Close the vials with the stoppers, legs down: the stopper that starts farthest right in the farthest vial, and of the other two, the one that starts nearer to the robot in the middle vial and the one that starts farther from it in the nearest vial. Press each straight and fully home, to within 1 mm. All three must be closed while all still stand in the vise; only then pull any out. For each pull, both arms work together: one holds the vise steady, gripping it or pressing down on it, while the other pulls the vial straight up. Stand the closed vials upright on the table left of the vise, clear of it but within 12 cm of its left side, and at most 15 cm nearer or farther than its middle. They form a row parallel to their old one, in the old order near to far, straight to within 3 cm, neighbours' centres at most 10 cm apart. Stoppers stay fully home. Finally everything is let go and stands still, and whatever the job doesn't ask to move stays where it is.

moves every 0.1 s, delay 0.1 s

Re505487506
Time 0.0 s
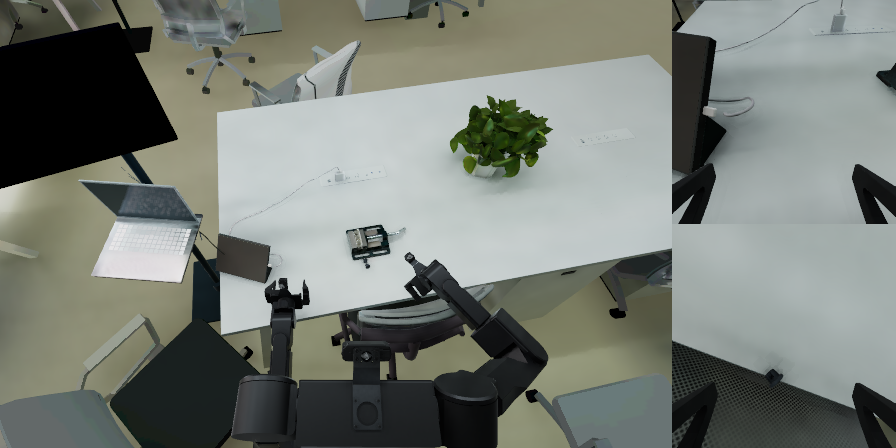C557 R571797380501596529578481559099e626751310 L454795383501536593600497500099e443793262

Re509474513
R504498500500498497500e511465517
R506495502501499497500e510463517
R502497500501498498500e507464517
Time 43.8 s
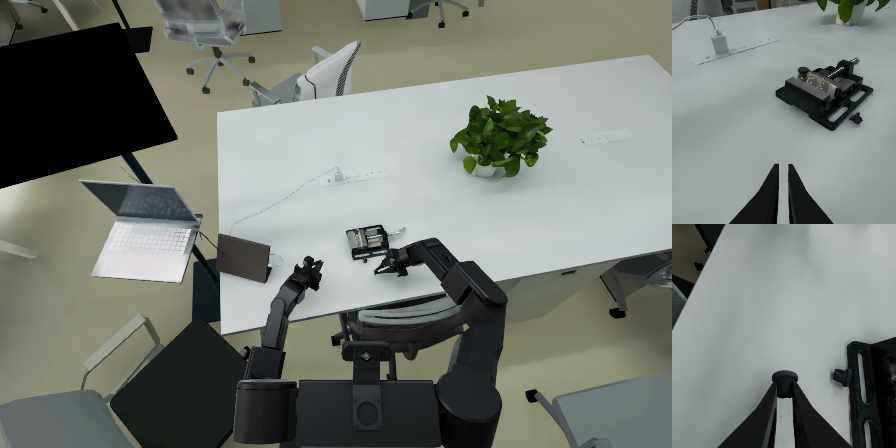C557 R532804394423563492472478594011e601738343 L483794401553530579583500444007e430787291

R500512502484507503500
R500512504488507502500
R501513501490505500500
R501514499494502499500
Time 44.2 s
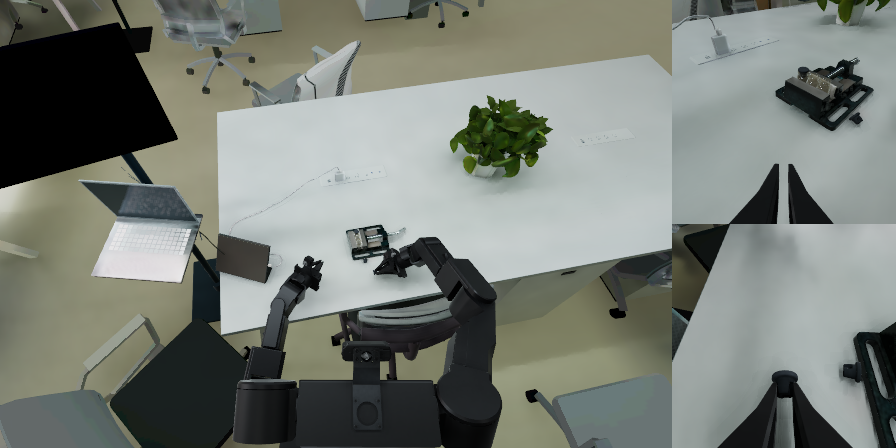C557 R532805394418555487481495598011e595738345 L483794401553530579583500444007e430787291

R500515500497500497500
R499513499
R499510499
R499507498
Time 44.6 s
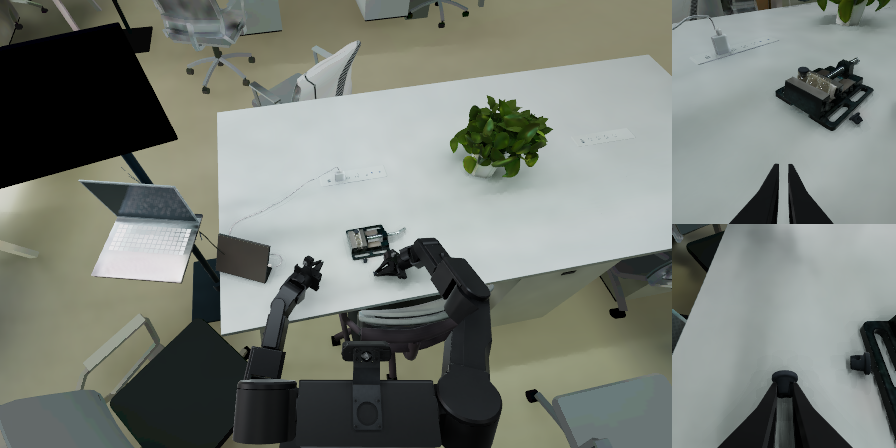C557 R532808394417555486482500598011e591738347 L483794401553530579583500444007e430787291

R499506498
R499506498
R499506498
R499505498
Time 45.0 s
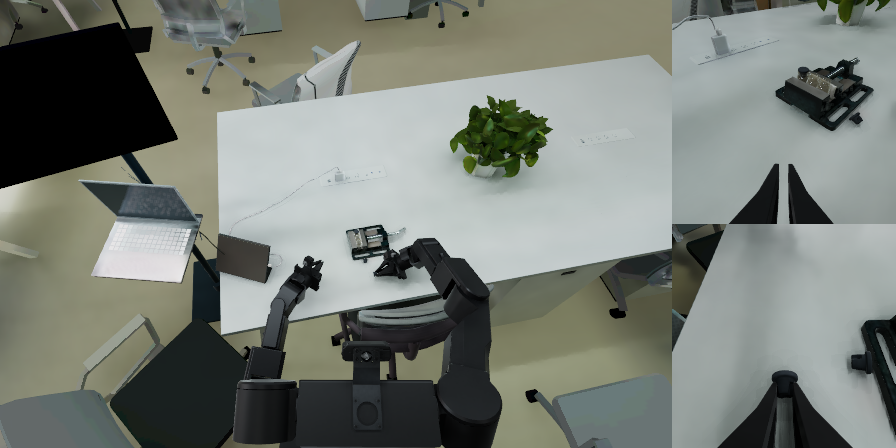C557 R532809394418555485482500598011e591738347 L483794401553530579583500444007e430787291

R499503499
R500502499
hold
hold
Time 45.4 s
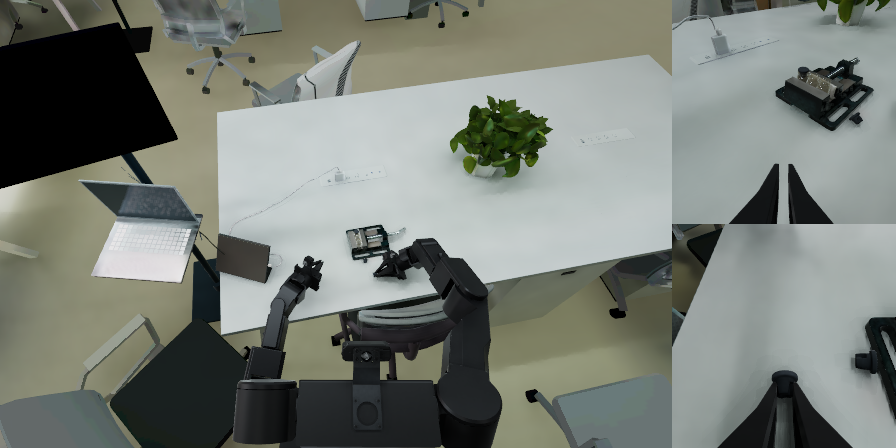C557 R531810394418556485482501598011e590738347 L483794401553530579583500444007e430787291

hold
R500502500
R500504499
R500504499500500500530
R500502499500500500530
R500502499500500500519
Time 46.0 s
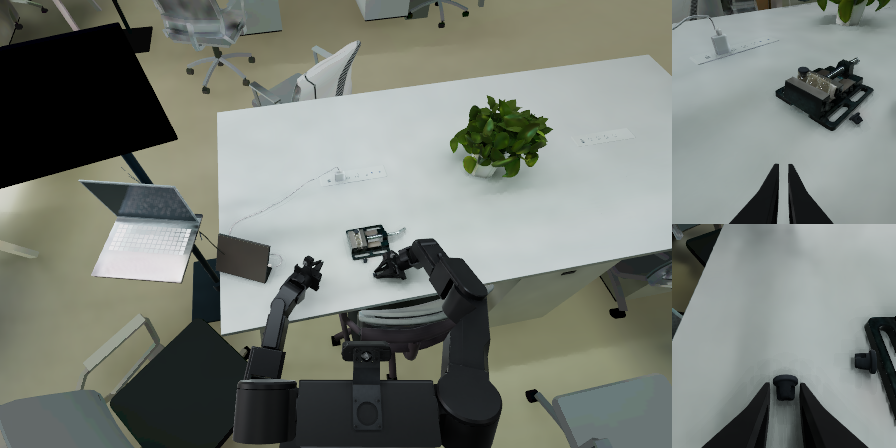C557 R531810394418555485482500598029e590738347 L483794401553530579583500444007e430787291

hold
R500502499
R501502499
hold
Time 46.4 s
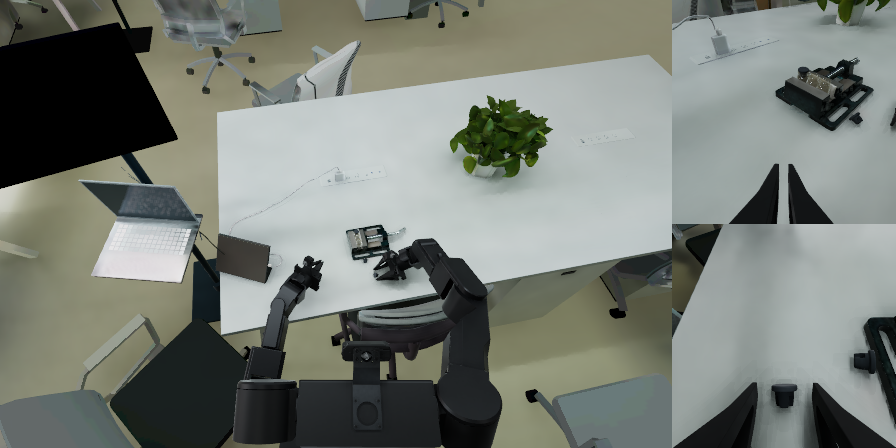C557 R531810394418555485482500598040e590738347 L483794401553530579583500444007e430787291

R500491500
R500481500
R498478501502500495505
R502484502505500487505
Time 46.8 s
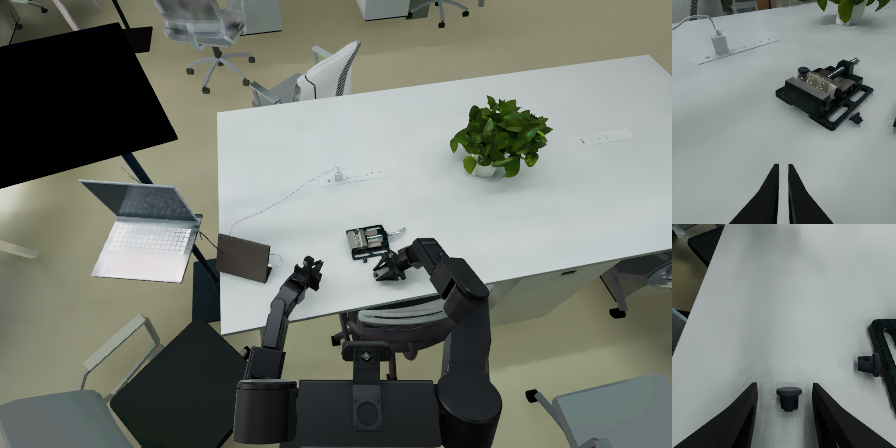C557 R531809394421560485482502598041e591738347 L483794401553530579583500444007e430787291

R499485502505500487500
R497487500505499487500e510496497
R497493497504499486500e506495499
R504496496504498482500
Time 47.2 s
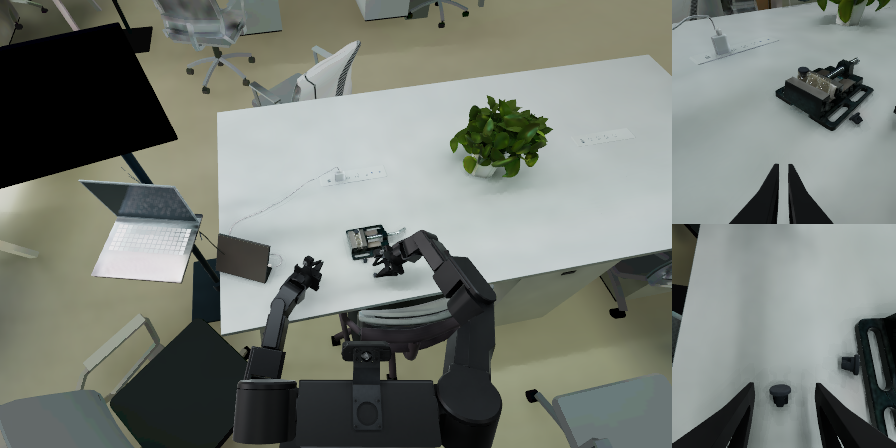C557 R531805395437577489484501599044e595738345 L483794401553530579583500444007e430787291

R501490501504499485500
R498489502505499485500
R496489502505499484500
R494490500505497484500e494483510
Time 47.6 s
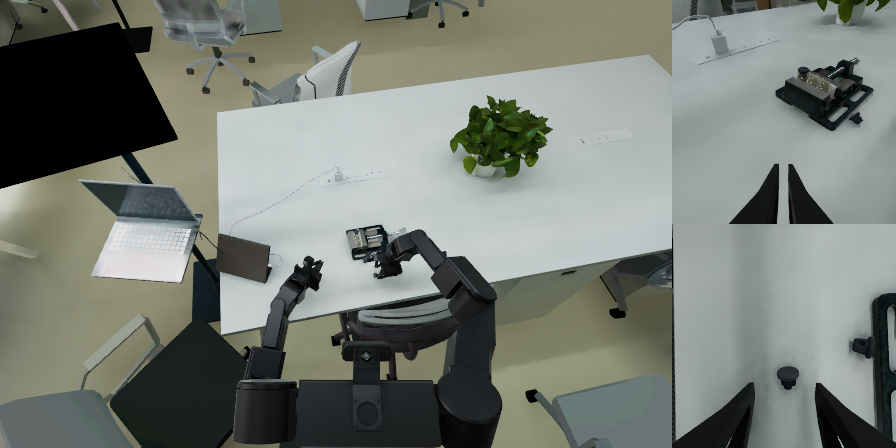C557 R533805394460591492485502599044e595737346 L483794401553530579583500444007e430787291

R491491499505497484500e490482511
R492490499505496482500
R489491498505496484500
R489492498505497484500
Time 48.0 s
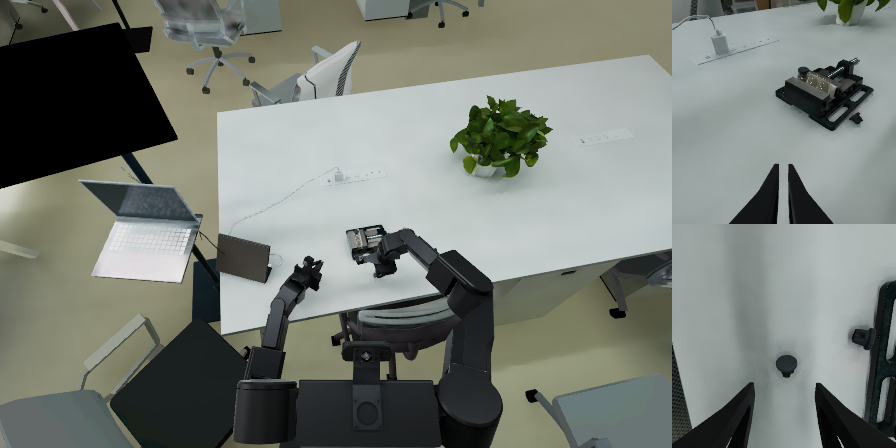C557 R533804394485599496485501599044e591732349 L483794401553530579583500444007e430787291

R489493498504497484500
R490494499504497484500
R491497499504498484500
R493499499504498484500e473480512
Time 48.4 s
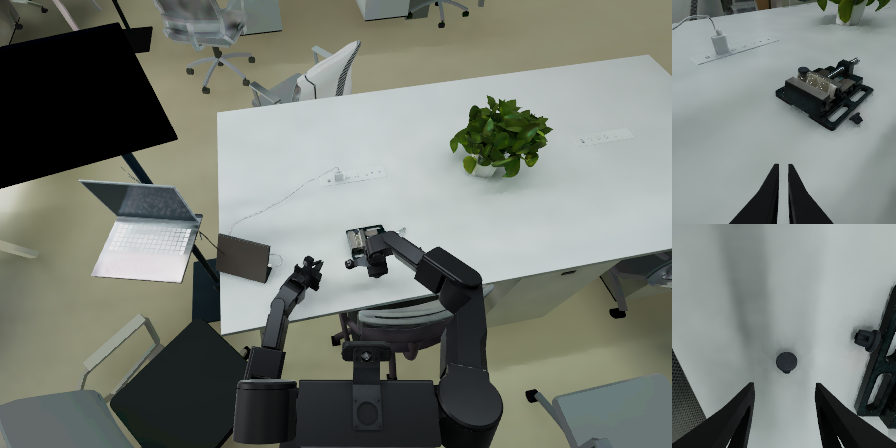C557 R531803394512599501484501599044e583730353 L483794401553530579583500444007e430787291

R495502499503498486500e473477512
R500500504504497486500
R499502502502499490500
R501506501501500495500
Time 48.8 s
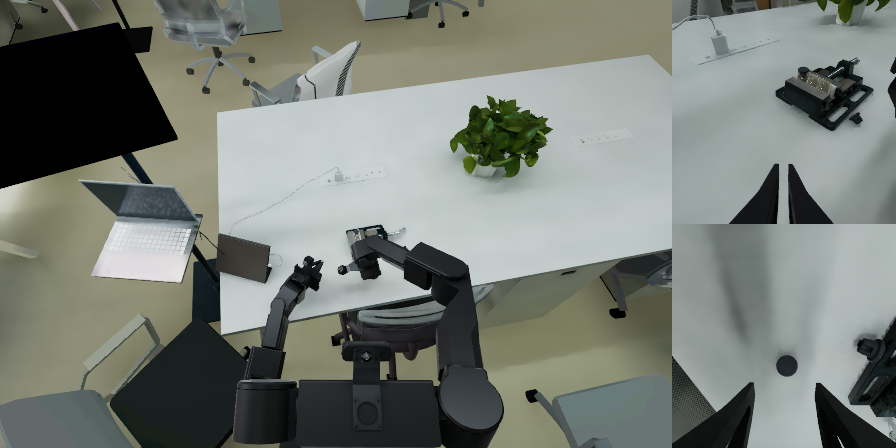C557 R529804394531595506482500598044e574725356 L483794401553530579583500444007e430787291

R501507500e489487504
R503506500e490484505
R505498505501499497500
R499495505
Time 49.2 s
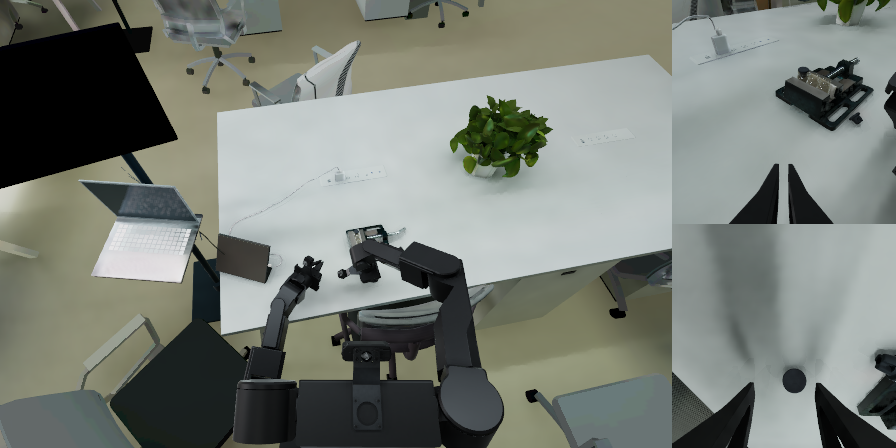C557 R530807393534594505482501598044e570722357 L483794401553530579583500444007e430787291

R499497502
R500498501
R500498501
R500498502
R500498502
R500498501
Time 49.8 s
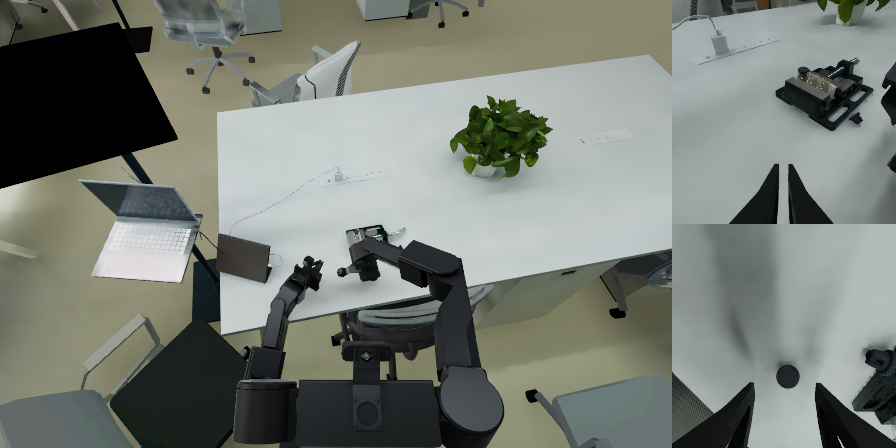C557 R530807394533594506483500598044e569721358 L483794401553530579583500444007e430787291

hold
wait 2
R502504501500499500500
R503508501500498500500
R505508502
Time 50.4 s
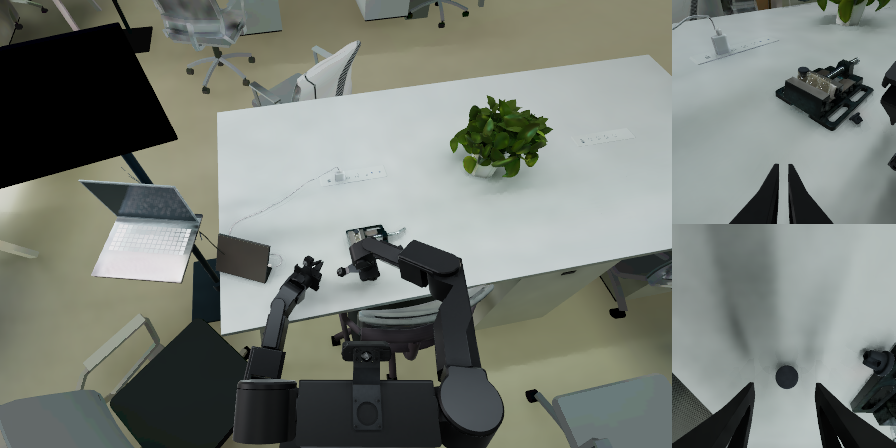C557 R530807394532594506482500598044e569721358 L483794401553530579583500444007e430787291

R503509500500499499500e493497501
R502510499500498499500e492496501
R503507501500497498500
R501503503
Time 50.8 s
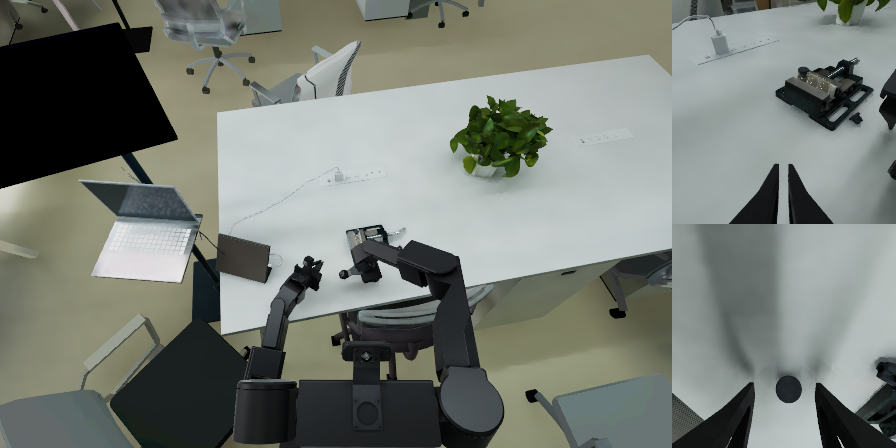C557 R531810394533594506479501598044e568721358 L483794401553530579583500444007e430787291

R502504502
R500506501
R499506499
R499505498
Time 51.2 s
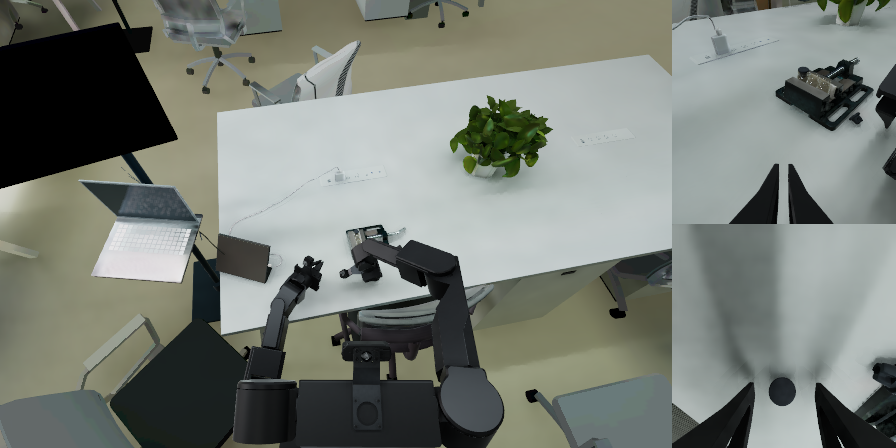C557 R531811395533594507479500598044e567721358 L483794401553530579583500444007e430787291

R500504498
R500504498
R500504497
R500504498
R500503498
R499503498
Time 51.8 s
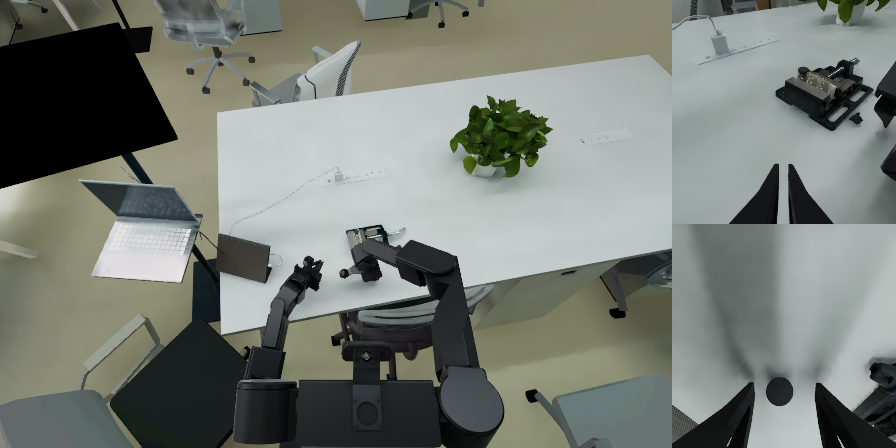C557 R531811395533594508479499598044e567721358 L483794401553530579583500444007e430787291

R499503497
R499503497
R500502498
hold
hold
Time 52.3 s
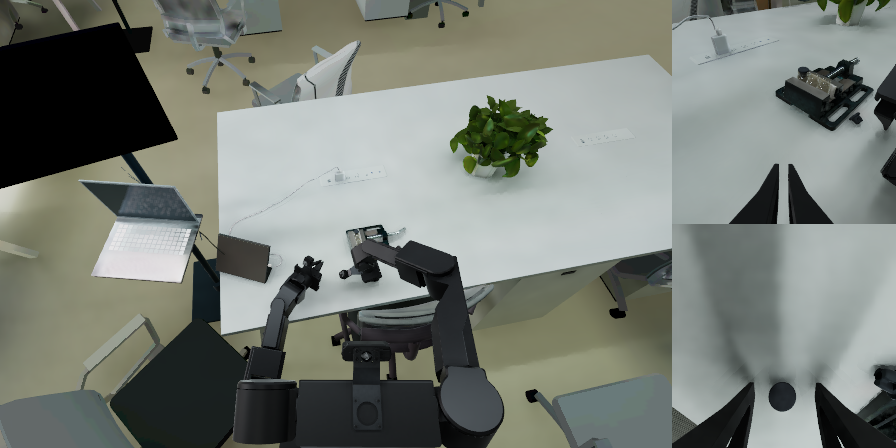C557 R531812395533594507479500598044e566721358 L483794401553530579583500444007e430787291

hold
R500500500500500500468
R500500500500500500468
R500500500500500500481
hold
